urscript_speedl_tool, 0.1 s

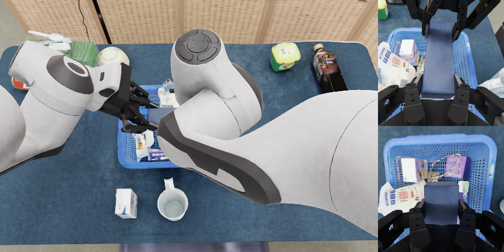R 15 642 334, 1 99 15, 3 15 -99, 46. L -93 646 334, 69 73 -1, 2 -3 -100, 46. Camera 846, 0 90 43, 100 0 0

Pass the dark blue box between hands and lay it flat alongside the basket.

speedl(in_tool([0.000, 0.000, 0.000, 0.00, 0.00, 0.00]), a=5) # right
rq_move(237) # right
speedl(in_tool([0.000, 0.000, 0.000, 0.00, 0.00, 0.00]), a=5) # left
rq_move(234) # left
